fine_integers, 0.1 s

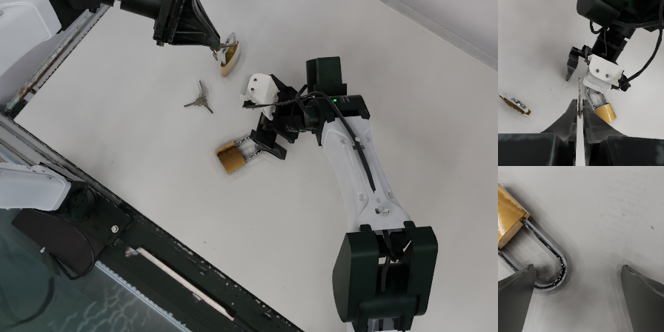R 345 96 22, -27 69 -68, 94 34 -3, 81. L 357 216 241, 47 -78 -41, -73 -61 32, 2. Camera 142 3 749, 15 10 -98, 57 -82 1
34481,9564,2241,-13852,-19445,-5740,8116,35723,21587,24068,20571,-7175,10894,183

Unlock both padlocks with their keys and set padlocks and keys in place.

34319,7892,2040,-14028,-19403,-5871,8184,35723,21578,24068,20569,-7178,10894,0
